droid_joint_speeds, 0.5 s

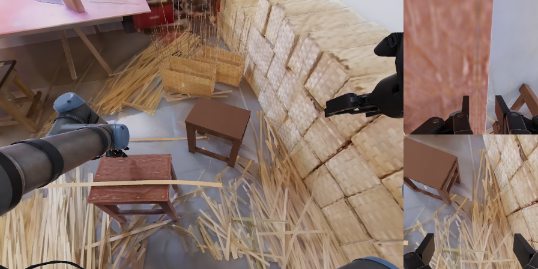R joints -73 -54 -111 -77 81 14, 378 -337 787, 48 -2 -88, -1 -100 2, 88. L joints 90 -75 119 -134 -104 -92, 495 334 409, 0 -25 -97, 100 3 -1, 30. Camera 77 -2 1118, 59 0 -81, 0 -100 0

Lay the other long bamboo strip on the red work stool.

[0.00, 0.00, 0.00, 0.00, 0.00, 0.00, 0.00, -0.04, 0.83, -0.90, 0.04, 0.03, -0.06, 0.65]
